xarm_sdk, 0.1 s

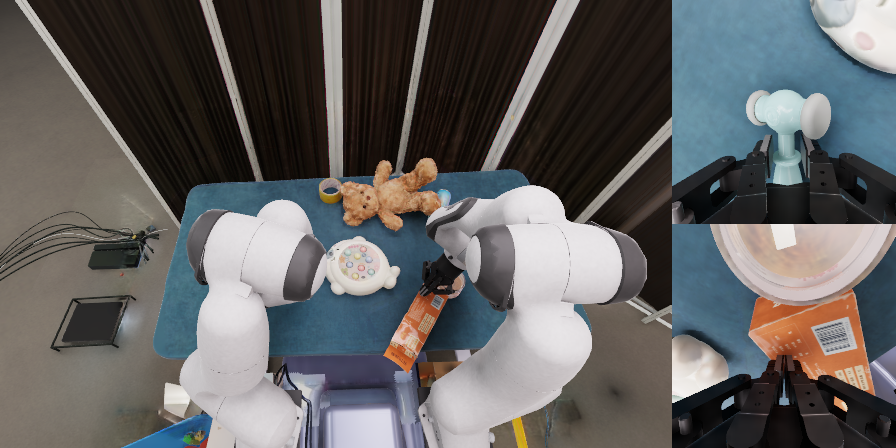R 327 -219 71, -25 46 -85, -88 -48 0, 3. L 447 197 41, 33 9 -94, -75 -58 -32, 25. Camera -114 39 1102, 56 1 -83, -2 -100 -3
right.set_servo_cartesian([327.1, -219.2, 71.1, 179.8, 31.9, -61.6])
right.set_gripper_position(27)
left.set_servo_cartesian([447.2, 197.3, 40.6, -161.3, -7.3, -54.6])
left.set_gripper_position(248)

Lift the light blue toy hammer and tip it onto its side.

right.set_servo_cartesian([327.0, -219.2, 71.2, 179.8, 31.9, -61.6])
left.set_servo_cartesian([453.5, 194.4, 36.2, -158.3, -6.6, -51.6])
left.set_gripper_position(0)
